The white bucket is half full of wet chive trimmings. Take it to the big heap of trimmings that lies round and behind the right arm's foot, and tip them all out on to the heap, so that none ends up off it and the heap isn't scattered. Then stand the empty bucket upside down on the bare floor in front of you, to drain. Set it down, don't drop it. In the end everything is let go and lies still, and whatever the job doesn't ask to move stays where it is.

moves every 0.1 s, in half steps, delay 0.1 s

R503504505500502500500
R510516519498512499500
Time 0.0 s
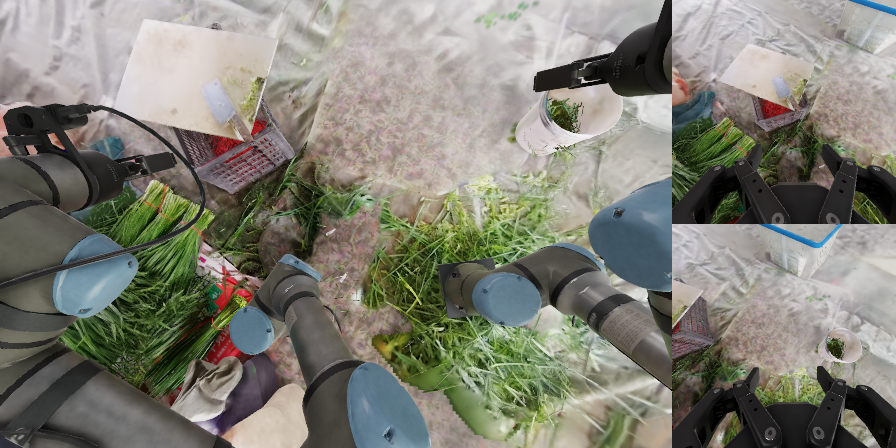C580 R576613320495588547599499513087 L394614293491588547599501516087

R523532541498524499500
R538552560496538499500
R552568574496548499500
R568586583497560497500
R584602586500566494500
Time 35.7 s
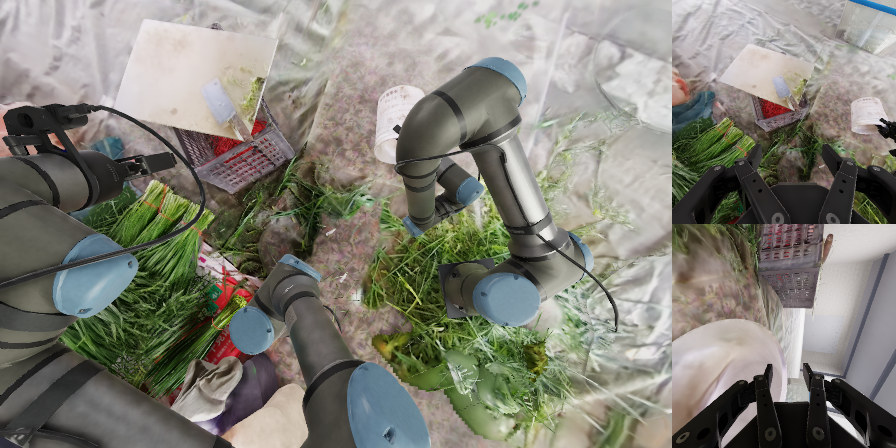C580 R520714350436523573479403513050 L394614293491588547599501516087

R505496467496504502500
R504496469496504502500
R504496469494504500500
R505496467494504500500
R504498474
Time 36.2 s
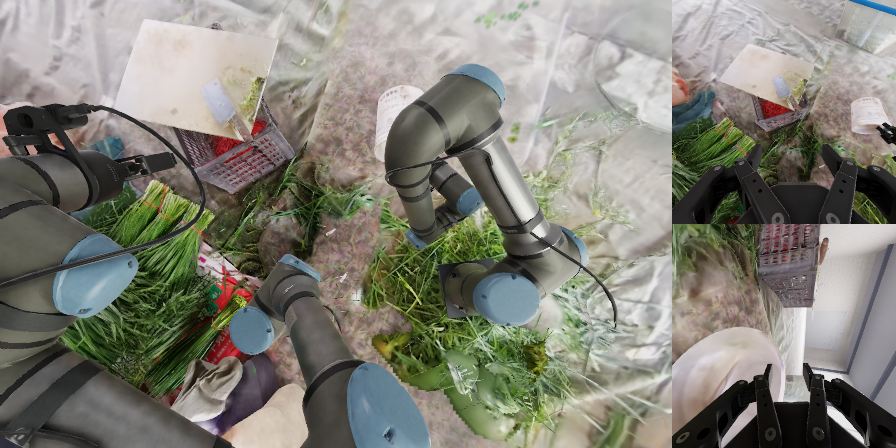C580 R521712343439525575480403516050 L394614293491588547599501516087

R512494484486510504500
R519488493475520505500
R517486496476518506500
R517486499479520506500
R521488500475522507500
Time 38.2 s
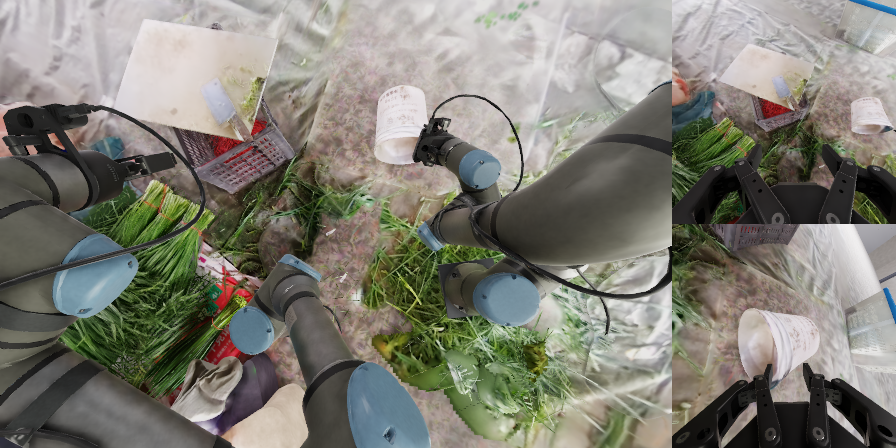C580 R542708344478575562529444578050 L394614293491588547599501516087

R522508514476520506500
R521506516476520506500
R521506516479520506500
R522508517479520506500
R522508517479520506500
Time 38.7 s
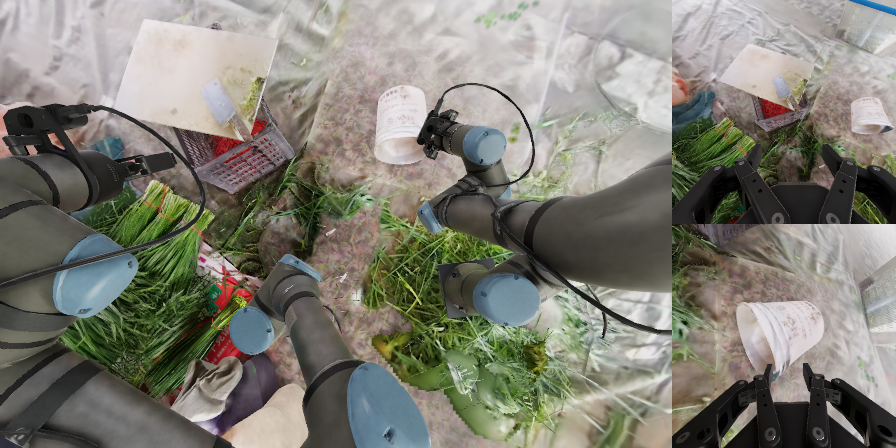C580 R547710347483584551543459581050 L394614293491588547599501516087

R520508517476518506500
R520510517476520506500
R521510518478520507500
R521512516479520506500
R522514517476520506500
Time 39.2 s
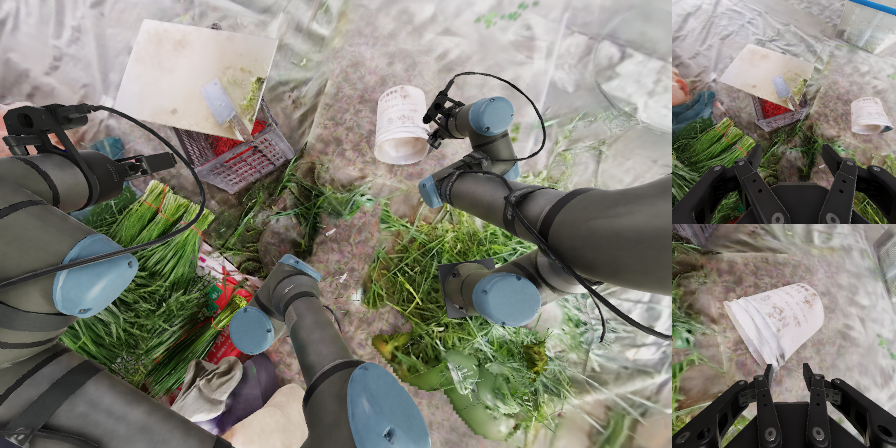C580 R552712351486591538556476579050 L394614293491588547599501516087

R521514518476520506500
R521514518476520506500
R518516519478520504500
R518516519478520504500
R518518519478518504500
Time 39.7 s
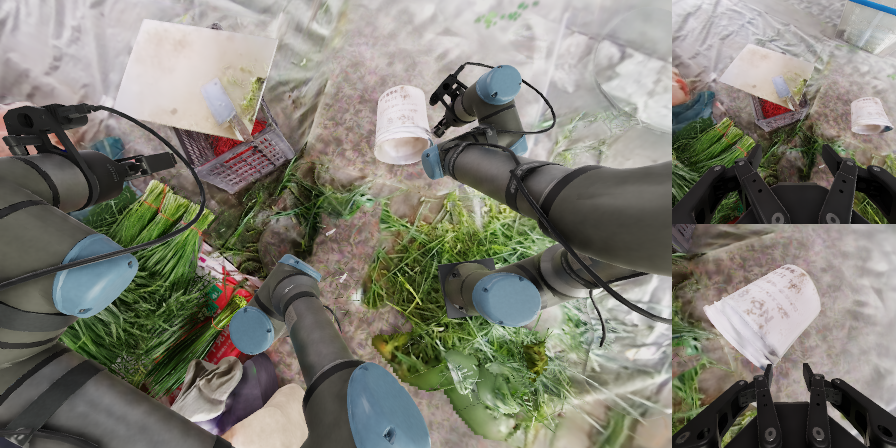C580 R556715355487596524568491573050 L394614293491588547599501516087

R520518520476520506500
R518518519476520506500
R518518519478520507500
R517520520478520507500
R517520520478520504500
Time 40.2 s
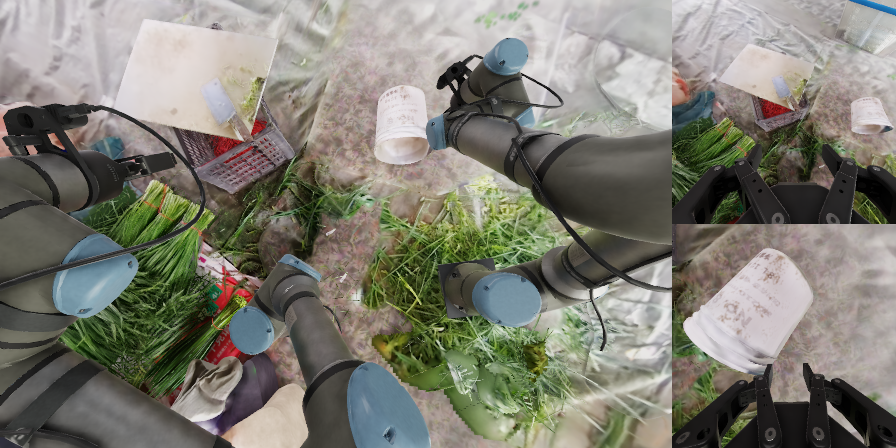C580 R560719359485599508578507562050 L394614293491588547599501516087

R515520519478520504500
R515520519476520506500
R514522520476520506500
R514522520476520506500
R513522519476520506500
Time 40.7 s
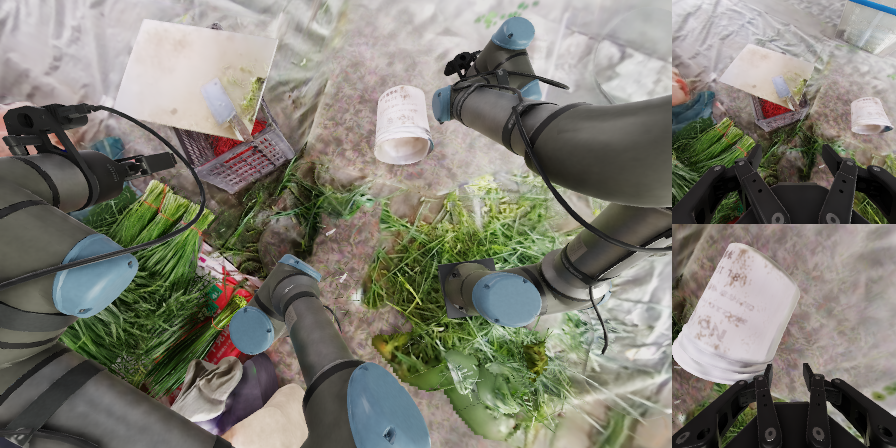C580 R563723363481598493586520546050 L394614293491588547599501516087

R513522519476520506500
R511524520476520506500
R511524520476520506500
R511524518478520504500
R510522516478518504500
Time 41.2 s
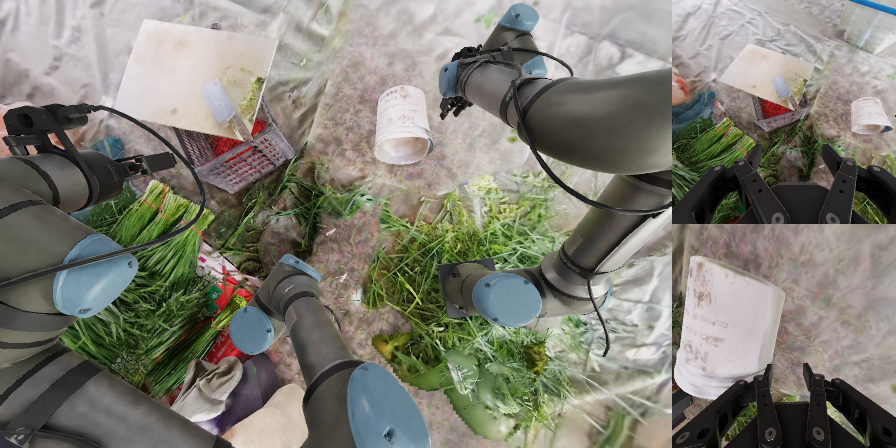C580 R566727368474594478591531528050 L394614293491588547599501516087

R508520515480518504500
R505520515482516505500
R505518512483514504500
R504518511485512502500
R504516511487512502500
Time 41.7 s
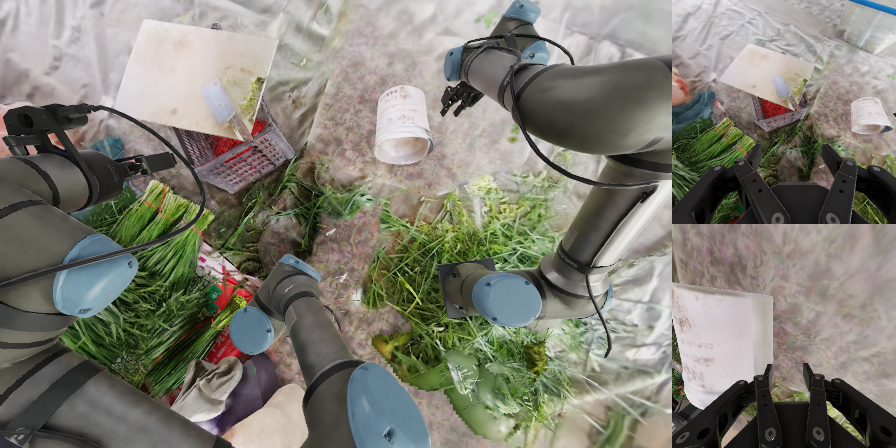C580 R567731371468589468592537511050 L394614293491588547599501516087

R502514510489512504500
R503512508489510504500
R502512507489508504500
R502512507490508502500
R502510507492508501500
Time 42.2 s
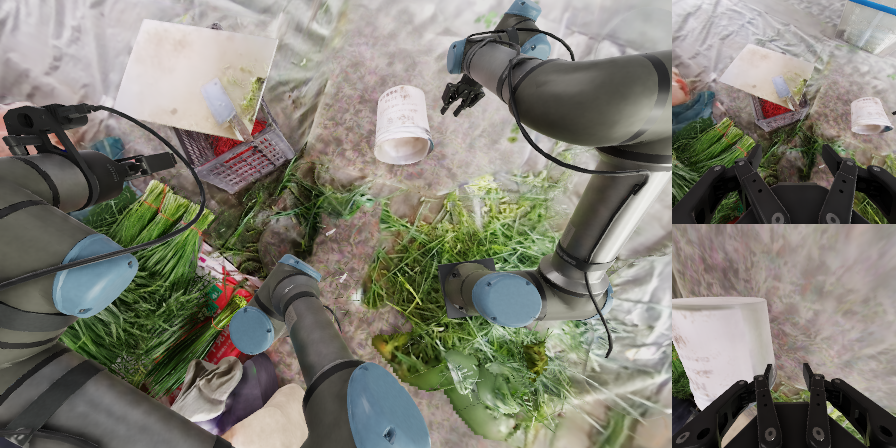C580 R568734373464585463592540501050 L394614293491588547599501516087

R502510504493506502500
R502510504493506502500
R502510504493506502500
R500508506494506500500
R500508503494504500500
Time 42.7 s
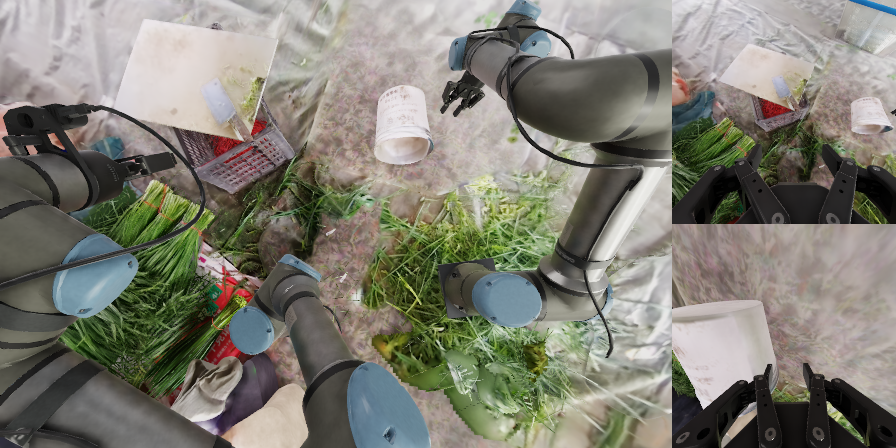C580 R568735374461583460591540494050 L394614293491588547599501516087

R500508503496504502500
R502508504496504502500
R502508504496504502500
R500508503494504500500
R500508503494506500500
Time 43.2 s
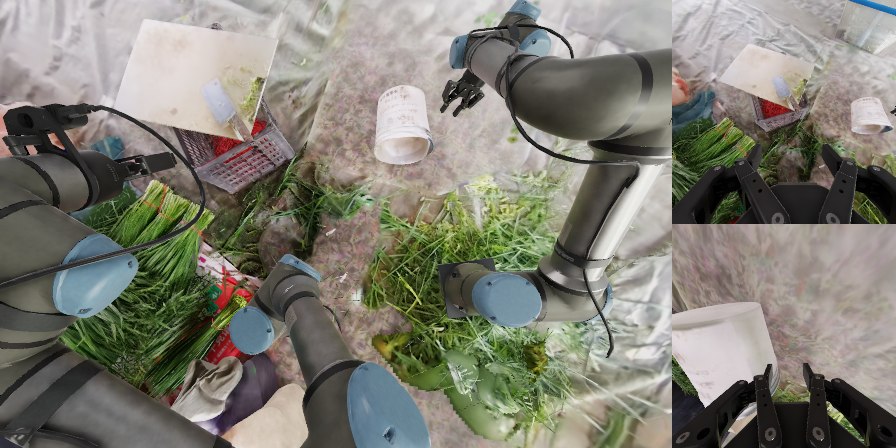C580 R568736375459581458591541490050 L394614293491588547599501516087

R500508503494506500500
R502508504496504502500
R502508504496504502500
R502508504496504502500
R500506503496504502500
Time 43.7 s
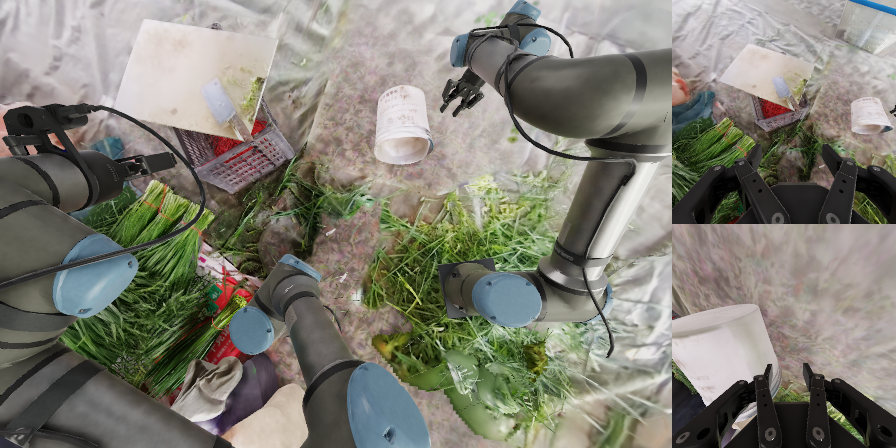C580 R568737375457580457590541486050 L394614293491588547599501516087

R500504500
hold
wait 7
L500500503
L499500513498502496500
L498502530497504492500
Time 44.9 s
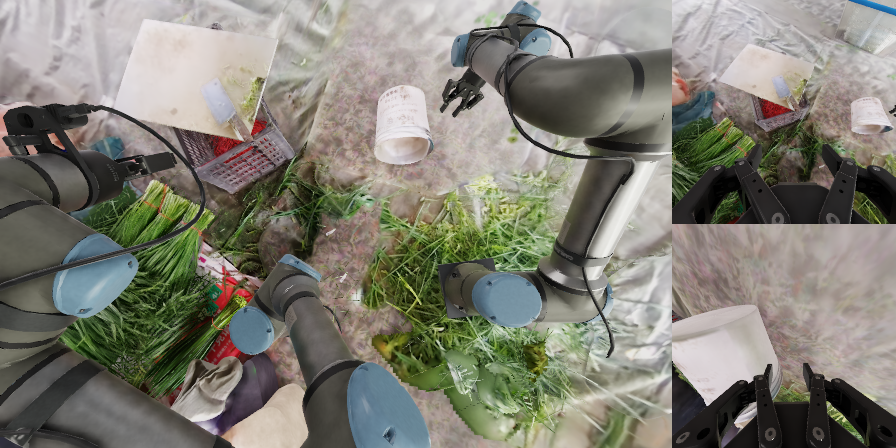C580 R568738375456579457590542485050 L394614294492588547599501516087

L498504548495506488500
L499508565493506483500
L501514581490508481500
L505524597486508477500
L513538612484510476500
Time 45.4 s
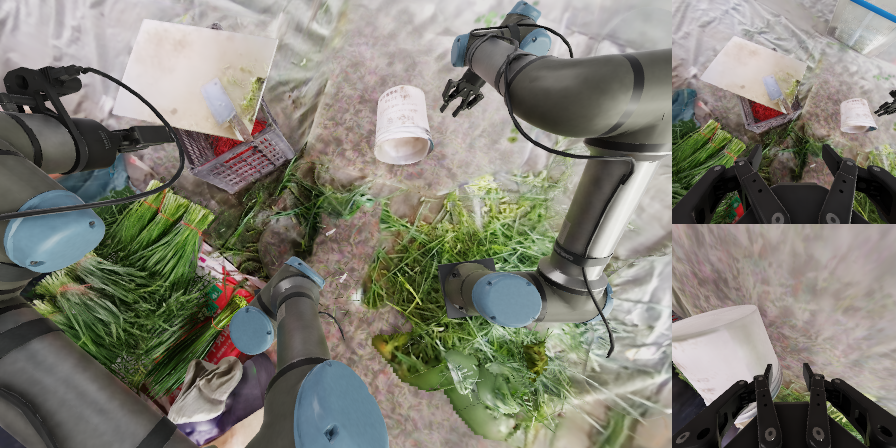C580 R568738375456579457590542485050 L394616307504590542599490512087

L521552628481510473500
L536568638480512474500
L550586647475512473500
L567608651473512474500
L584628650470512477500
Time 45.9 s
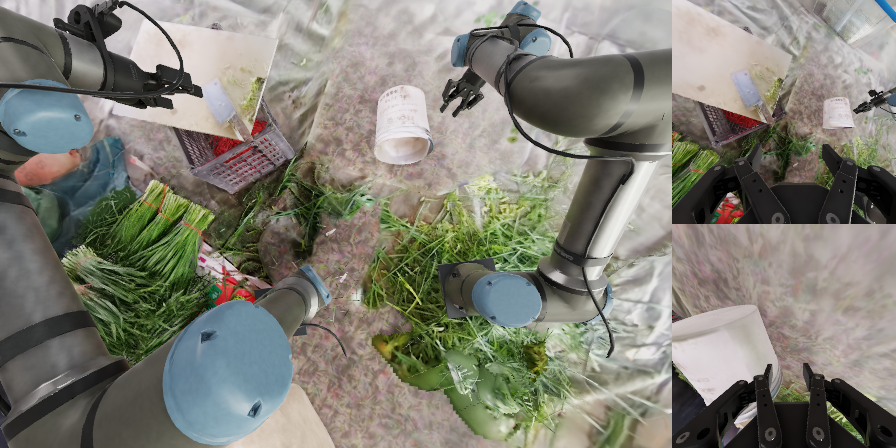C580 R568738375456579457590542485050 L401631337526593526596471507087

L605646644469512478500
L621664635466512481500
L636680621465510483500
L650690602464512487500
L661698580464512490500
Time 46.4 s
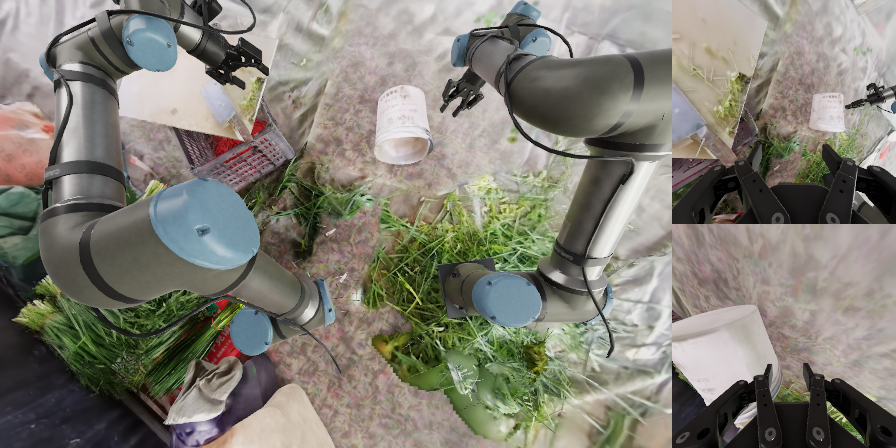C580 R568738375456579457590542485050 L430671371543590495590457508087

L664702558464512493500
L663700536467510495500
L655692513469508496500
L646680497470508498500
L629664485474508499500
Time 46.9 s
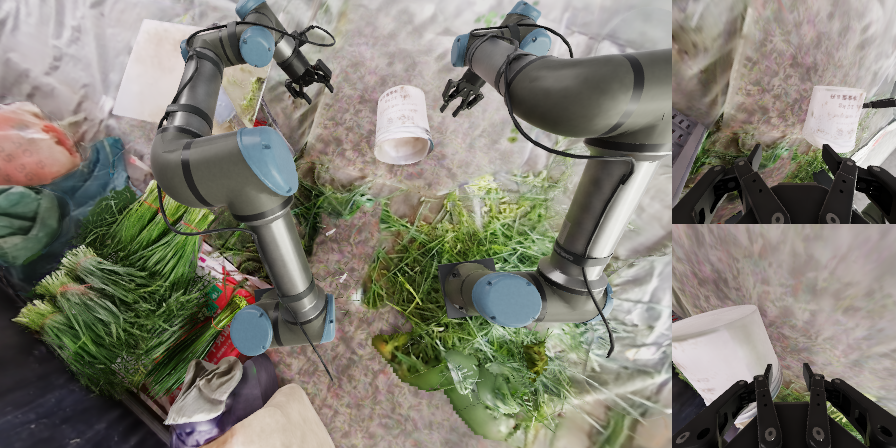C580 R568738375456579457590542485050 L463712379545584471589456512087

L612642478479508500500
L589616474483506501500
L565584477487504502500
L540552485492502501500
L517522493
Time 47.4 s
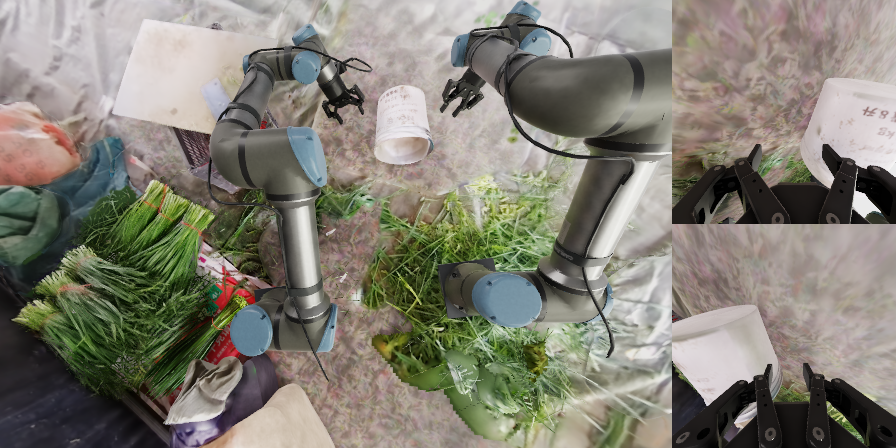C580 R568738375456579457590542485050 L486740374543579456590459514087

L504508498
hold
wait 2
R493508502 L508510499
R486516504500498500500 L516518500
R480520504498496499500 L518524500
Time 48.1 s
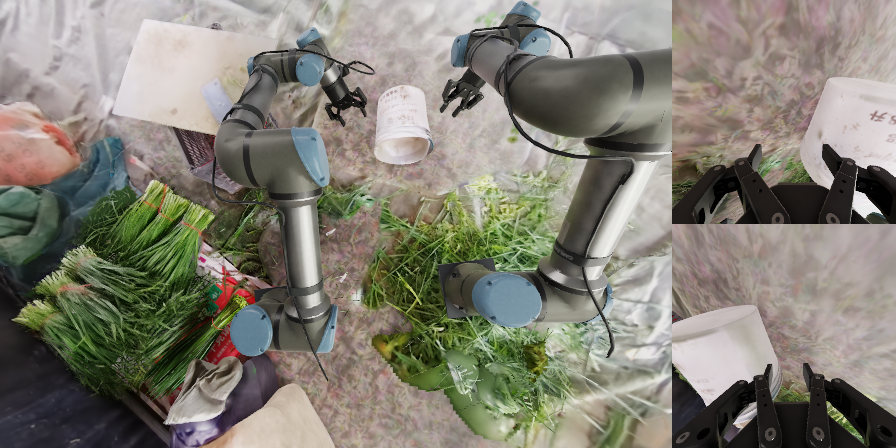C580 R568739375456579457590541485050 L487742374543579456590459514087

R482518505 L517520502
R485516502500496500500 L514518502
R487516502 L514516502
R487514502 L513516501
R487512502500498500500 L513514501
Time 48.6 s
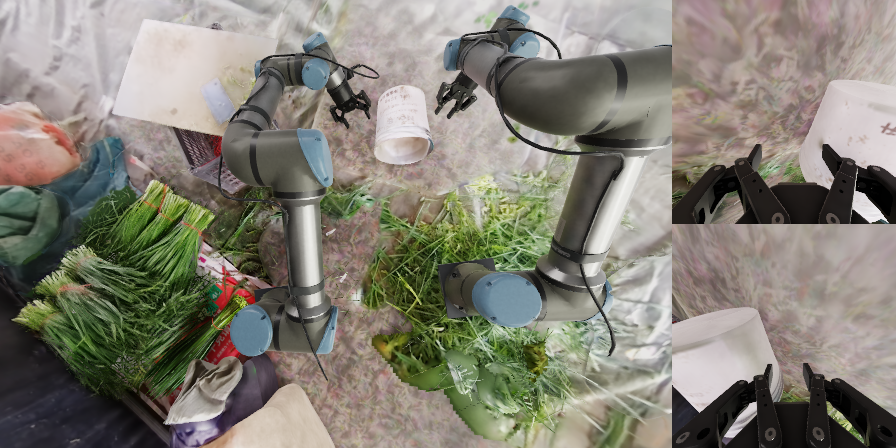C580 R565743376457579456590541487050 L490746374543579456590459514087

R487510502 L511512502
R487508502 L509510502
R490510502500498500500 L509510502
R492508501 L507508501
R493506502 L507506501
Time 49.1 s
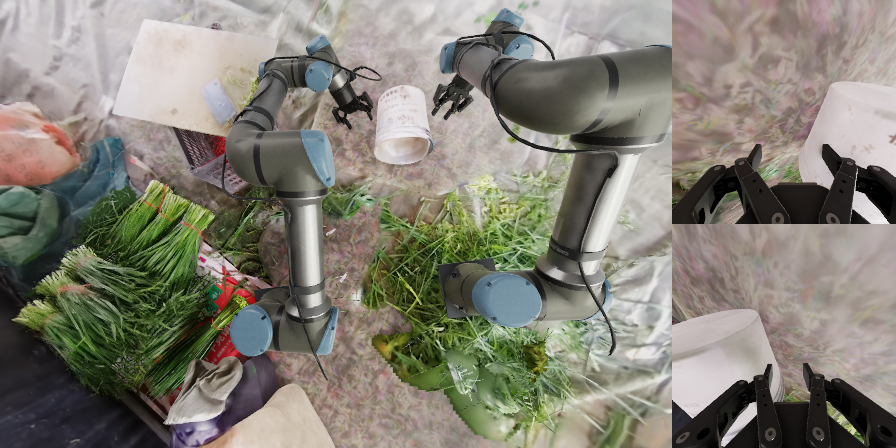C580 R563745377458579455590541487050 L492749374543579456590459514087

R494504500 L507504501
R492504501 L507504501
R492502501 L507504501
R490502499 L507504501
R493504499 L507504501
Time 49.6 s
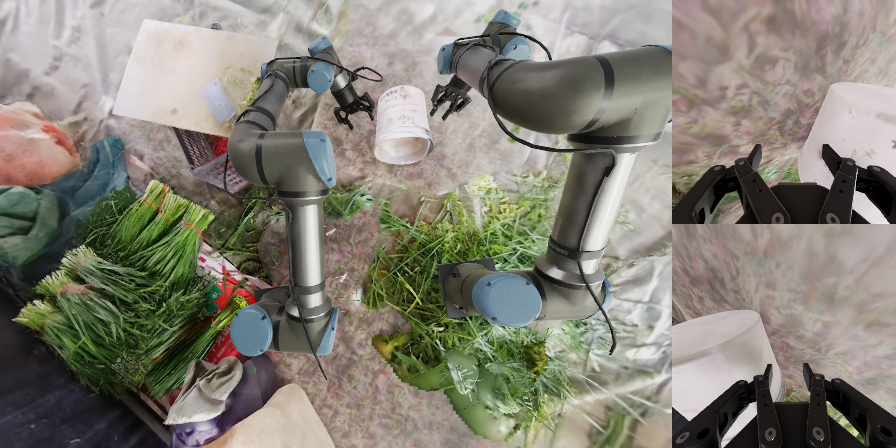C580 R561746377458579455590541488050 L493750374543579456590459514087

R493504499 L507504501
R493504499 L506502500
R493502499 L506502500
R493500499 L506500500
R493500499 L507500501
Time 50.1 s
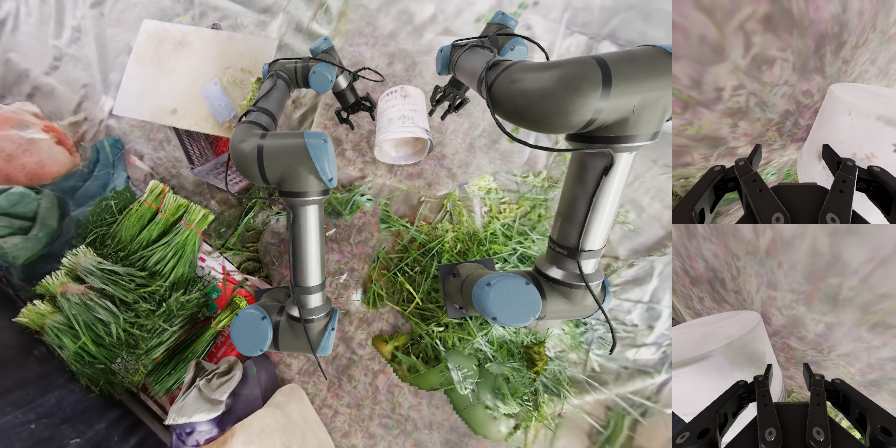C580 R560746377458579455590541488050 L494750374543579456590458514087

R493500499 L506500500
R493500499 L506500500
R494500498 L506500500
R493500499 L507500501
R493500499 L506500502
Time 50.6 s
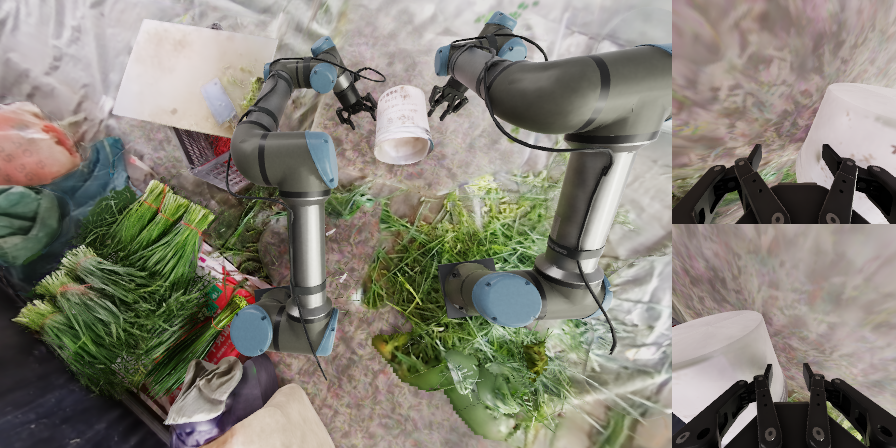C580 R559747377458579455590541488050 L495750374543579456590458514087

R492498501 L506500500
R494498500 L506500500
R496498499 L504500498
R496498499 L504500498
R496498499 L504500498
R494498500 L504500498
R494498500 L504500498
R494498500 L504500498
R494498500 L504500498
R494498500 L504500498
R494498500 L504500498
R494498500 L504500498
R494498500 L504500498
R494498500 L504500498
R494498500 L504500498
R494498500 L504500498
R494498500 L504500498
R496486502506498500500 L504488501507500501500
R495474503513498501500 L505476504513500501500
R495464503518498500500 L505466504517500502500
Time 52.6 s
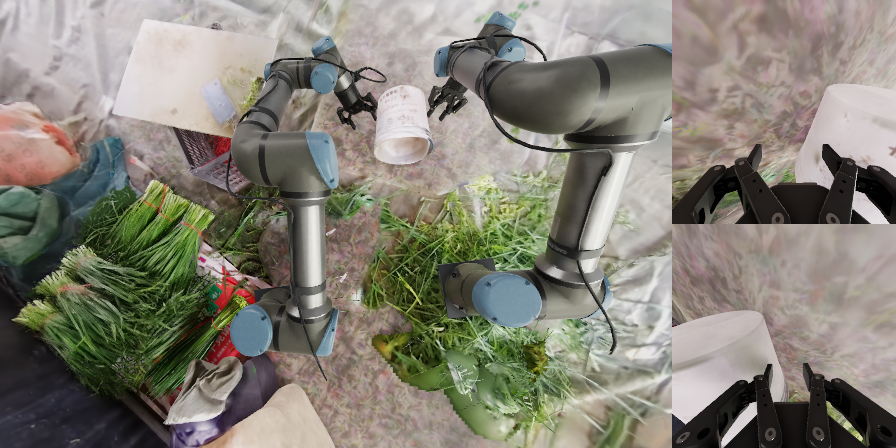C580 R559746377458580456590541488050 L496750374543580458590459513087

R495462506518500500500 L503462508518500500500
R495462506518500500500 L505464507518500500500
R495462506520500501500 L505462510520500499500
R495464506523498501500 L504462511521500500500
R495464509524498500500 L505462512523500501500
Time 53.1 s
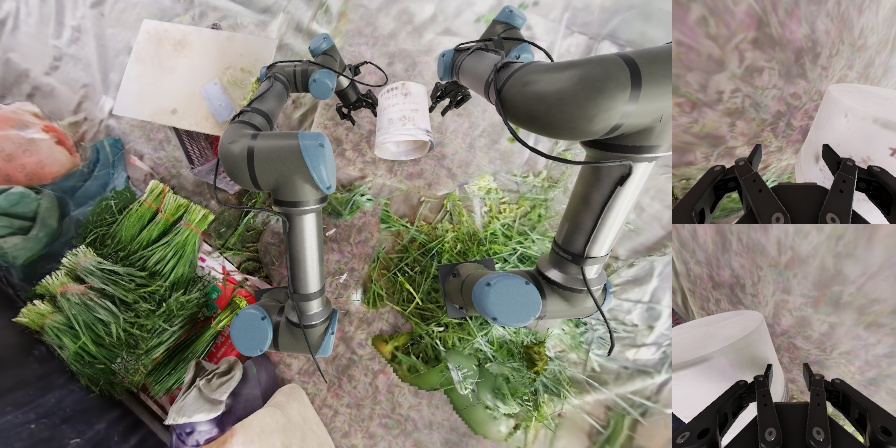C580 R559738378458586470590543496050 L496742376543586471590457506087

R495466509521498500500 L504464511521500500500
R495464509521500500500 L505466512523502498500
R494466510523500501500 L504464514524502500500
R494464513526500501500 L503464518527500500500
R494472510521498500500 L504470514521500500500
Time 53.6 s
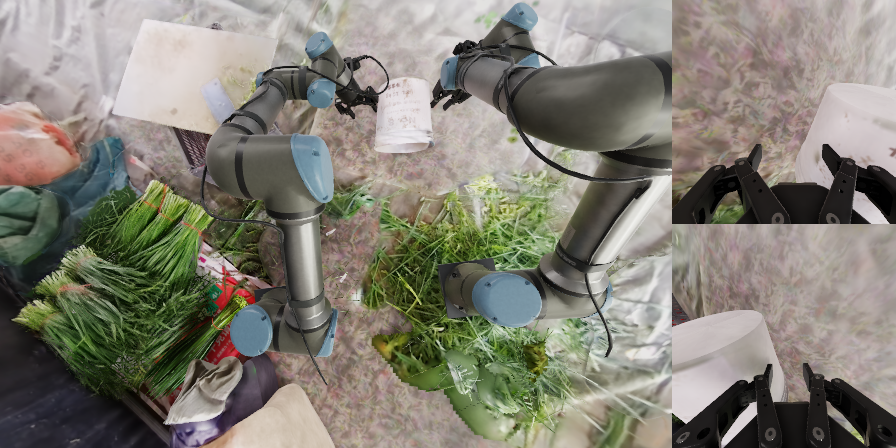C580 R559732380458589484590543503050 L496736379542589485590457499087

R495472512521500500500 L504472514521500500500
R494472513524500500500 L504470517524500500500
R494466516528500501500 L504464520528500501500
R495476509520498501500 L505474512518500500500
R495476512520498501500 L504476514521500500500
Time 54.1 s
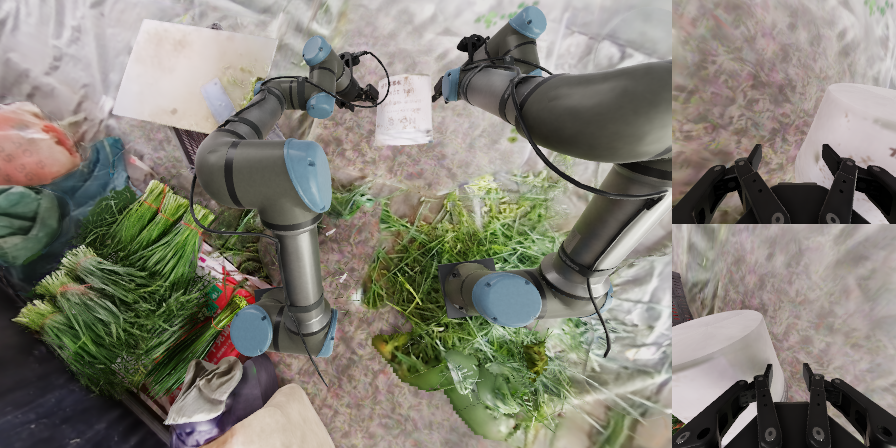C580 R559726382458591501590542510050 L496731382542591502591458491087

R495476514526498501500 L504476517524500500500
R494472516528500501500 L506470521530500499500
R496474517531500501500 L504470522531500501500
R494476519534500501500 L505472525534500501500
R494480516530498499500 L504476520528502501500
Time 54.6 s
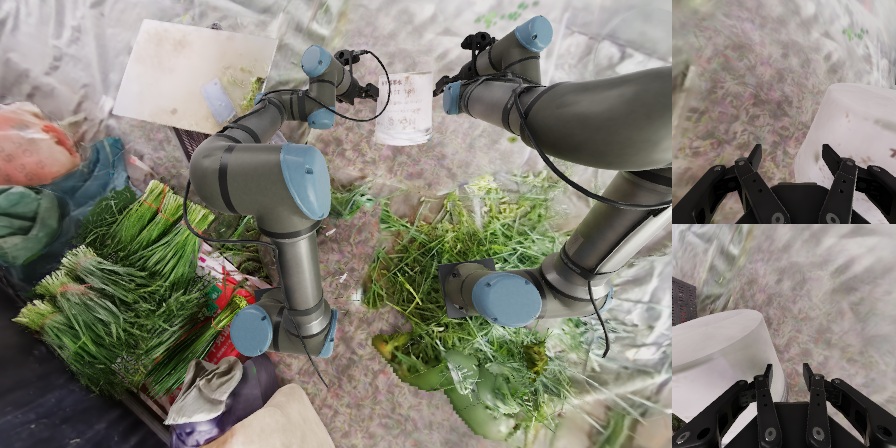C580 R559722386458588519590539519050 L496726387542589521591461483087

R493482518531498501500 L504480522530502499500
R494482522534498501500 L505478525535502499500
R495486524544500501500 L503480530544500498500
R494494522543500500500 L503488527543500500500
R494500519543500500500 L505498525543500500500
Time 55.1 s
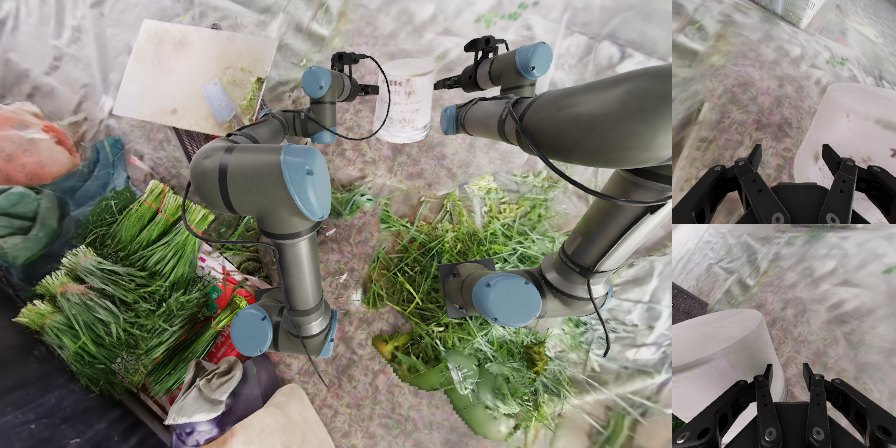C580 R559718391458577547590531530050 L496721393542577548591469472087

R494504519541498501500 L505500525543500500500
R496510517543498500500 L504506520543500500500
R494514516543498500500 L504508520544500501500
R495518512537500500500 L505514512538502502500
R493518508531498501500 L505516510531502501500
